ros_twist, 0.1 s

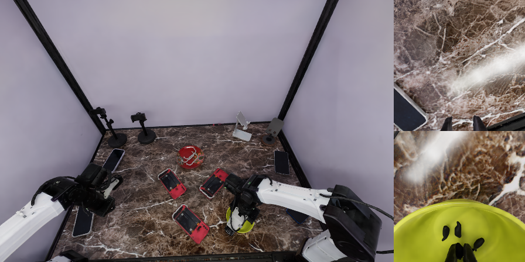R 162 -205 38, -11 7 -99, 70 71 -2, 6. L 194 317 132, 15 -7 -99, -43 -90 0, 24. Camera -63 -41 826, 68 0 -73, -3 -100 -3

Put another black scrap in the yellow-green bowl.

right_twist: {linear: {x: 0.000, y: 0.000, z: 0.000}, angular: {x: 0.00, y: 0.00, z: 0.00}}
right_gripper: {position: 0.000}
left_twist: {linear: {x: 0.000, y: 0.000, z: 0.000}, angular: {x: 0.00, y: 0.00, z: 0.00}}
left_gripper: {position: 0.025}
